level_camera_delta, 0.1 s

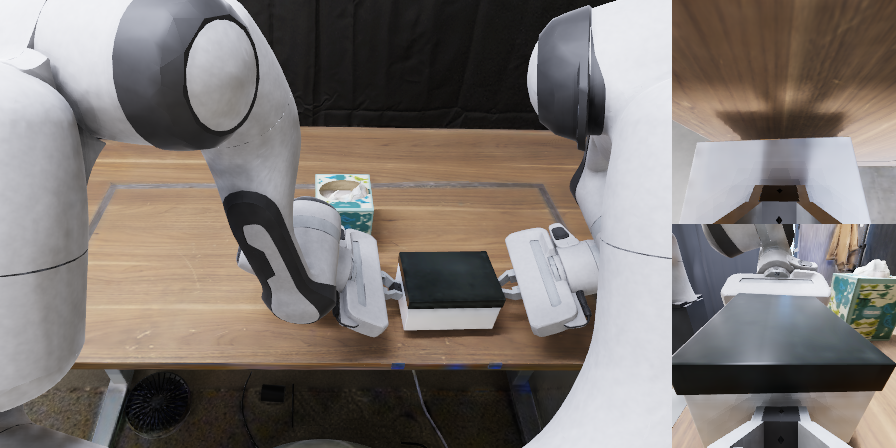R 303 646 513, -89 46 4, 3 -3 100, 0. L 121 651 510, 90 43 4, -4 0 100, 0. Camera 715, 2 69 72, 100 -3 0

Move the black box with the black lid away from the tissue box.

R564502504497493505500 L590499504500502499500
